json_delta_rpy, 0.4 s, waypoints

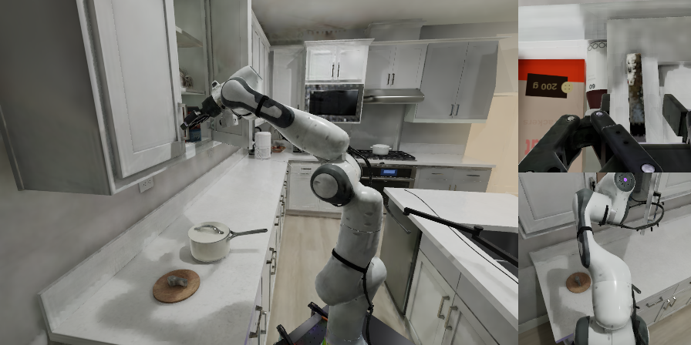R 621 244 641, 65 51 -57, -61 79 1, 52. Camera -312 622 723, 75 -60 -27, -62 -78 0

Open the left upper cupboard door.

{"arm": {"position": {"x": -0.4, "y": -0.8, "z": -0.2}, "rotation": {"roll": -0.4, "pitch": 0.1, "yaw": -0.4}, "grip": 0.14}}
